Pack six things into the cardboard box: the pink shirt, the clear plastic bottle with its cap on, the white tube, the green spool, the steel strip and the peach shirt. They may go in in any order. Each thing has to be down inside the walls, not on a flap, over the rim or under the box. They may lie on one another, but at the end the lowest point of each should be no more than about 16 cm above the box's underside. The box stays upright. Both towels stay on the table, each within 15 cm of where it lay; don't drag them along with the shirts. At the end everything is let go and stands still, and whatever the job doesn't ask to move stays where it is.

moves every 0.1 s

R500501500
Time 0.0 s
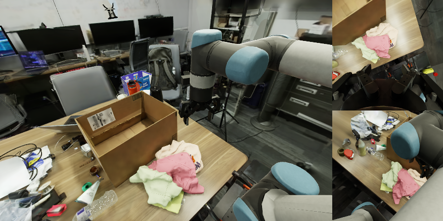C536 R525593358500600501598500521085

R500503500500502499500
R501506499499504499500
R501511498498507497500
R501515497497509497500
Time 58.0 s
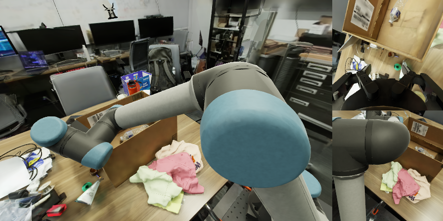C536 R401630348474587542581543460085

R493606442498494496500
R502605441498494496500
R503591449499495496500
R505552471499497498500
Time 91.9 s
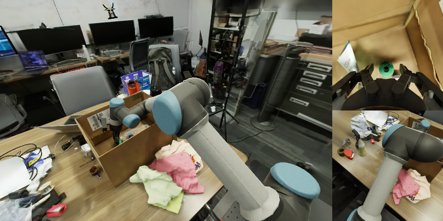C536 R409675412474596493463497593072

R500496501
R500498501
hold
hold
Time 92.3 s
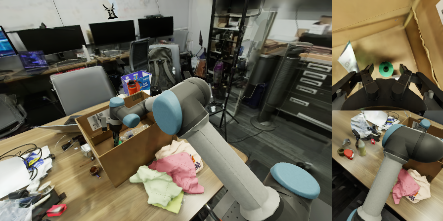C536 R409674412473596493463496593072

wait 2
R503495501
R510481500500502500500
R522461499500503500500
R534441496499505500500
R546428492499506501500
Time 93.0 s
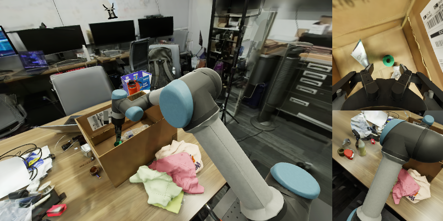C536 R418659411473596494467496594072

R556421485499508501500
R565420478500508501500
R571422472499509501500
R574429466499508501500
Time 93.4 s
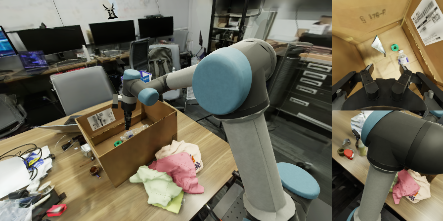C536 R441630403471596496477497597072

R574439461499509501500
R570451458499508500500
R563463459499507500500
R553474464499506500500
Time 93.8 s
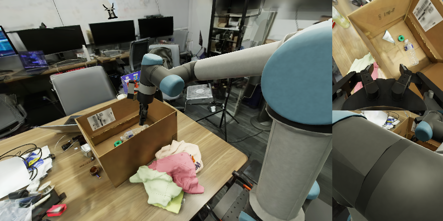C536 R465612389470595498486497599072

R540484471500505501500
R525492481499503500500
R511498491
R503501498
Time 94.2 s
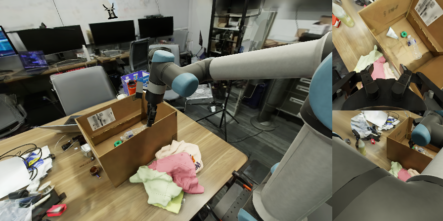C536 R474608383470595499489498599072

hold
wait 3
R504517493500502498500
R516554477499505491500
R534597454498508483500
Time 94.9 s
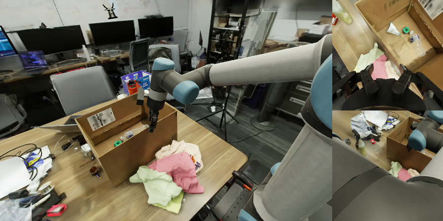C536 R477620378476597499493499600072

R552618438498510477500
R559608435500509478500
R548574452501506484500
R525535475501503492500
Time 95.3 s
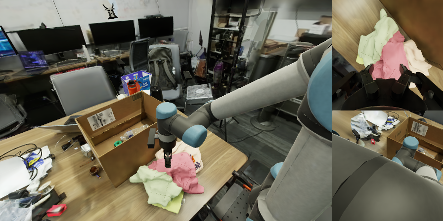C536 R495653358499600500503500600072

R507511493
R500502499
R500502499
R500502499
R500502499
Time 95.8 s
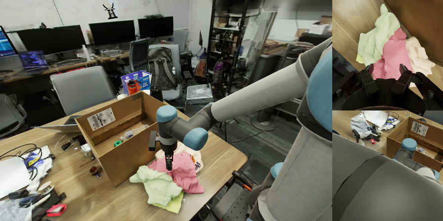C536 R496654357500600501504499600072

hold
hold
hold
R497505500499500500460
R495509500500500500460
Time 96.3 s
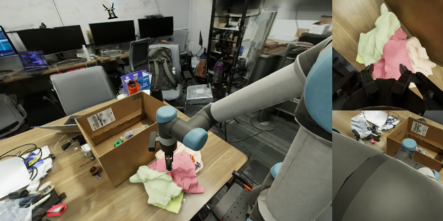C536 R496655357500600500503500600064

R494514500500500500460
R495515500500500500473
R496514500499500500488
R497514499
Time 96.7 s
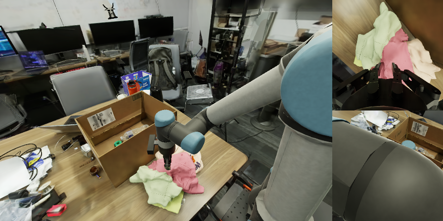C536 R494660358500600500503500600030

R498513499
R499510499
R500509500
R500509499
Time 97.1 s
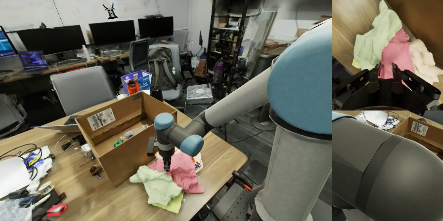C536 R493663358500600500503500600030

R500510499
R500509499
R501509499
R501508499
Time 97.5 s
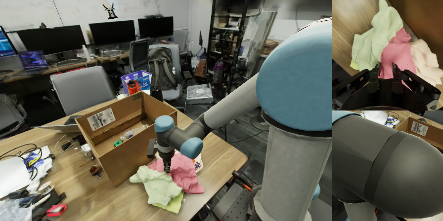C536 R493667358500600500503500600030

R501504499500500500470
R501502499500500500470
R501501499500500500471
R501501499500500500485
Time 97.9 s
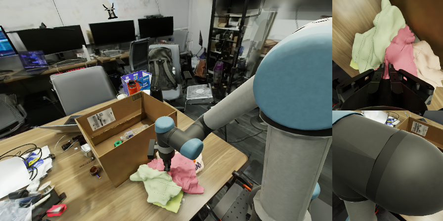C536 R493667358500600500503500600009

R501501499500500500491
R501501499500500500491
R501500500500500500491
hold
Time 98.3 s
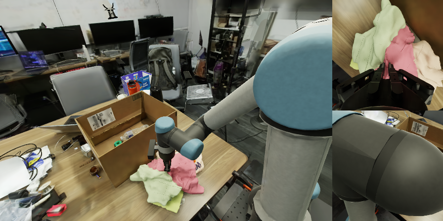C536 R493667357500600500503500600009

hold
hold
hold
R500494500
R500488500
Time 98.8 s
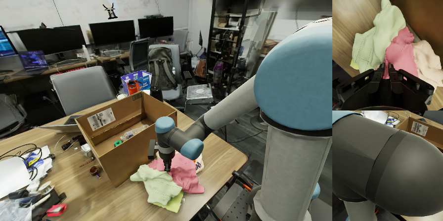C536 R494667357500600500503500600009

R499482500
R499481501
R498486502
R498492502
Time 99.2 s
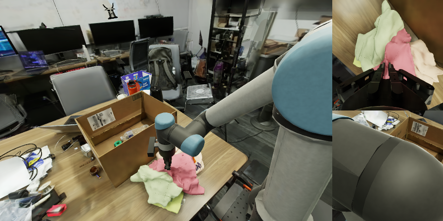C536 R494662357501600499503501600009

R497496503
R497496502
R497496502
R499497501
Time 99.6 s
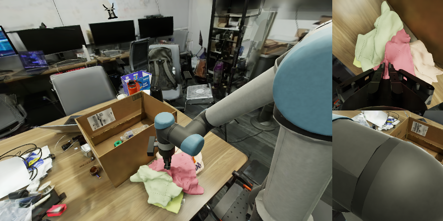C536 R494662357500600500503500600009

R499498501
hold
hold
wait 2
R500497502
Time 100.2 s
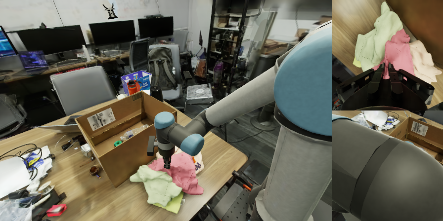C536 R494661357500600500503500600009

R499489507
R498477515
R498463523
R499450528
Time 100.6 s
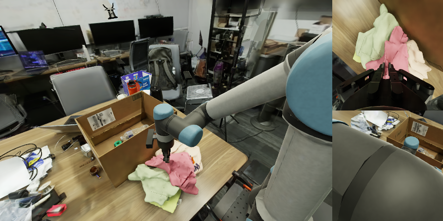C536 R493652363500600500503500600009

R503439531
R507429531
R513420529
R519413524
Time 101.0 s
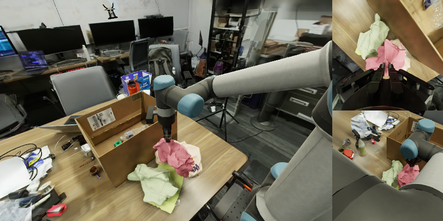C536 R496626373500600500503500600009

R525410518
R531410511
R534412503
R536417495
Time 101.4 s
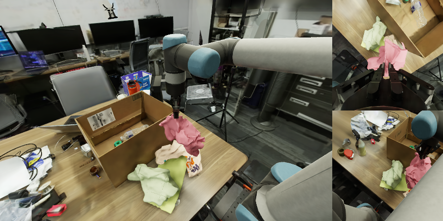C536 R507594376500600500503500600009

R535425489
R533436485
R529448484
R522461486
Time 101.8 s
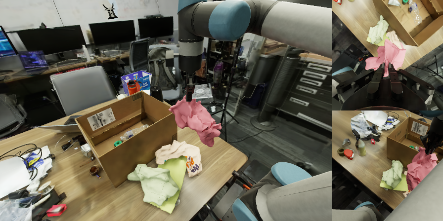C536 R519572371500600500503500600009

R514476491
R506490496
R502498499
hold
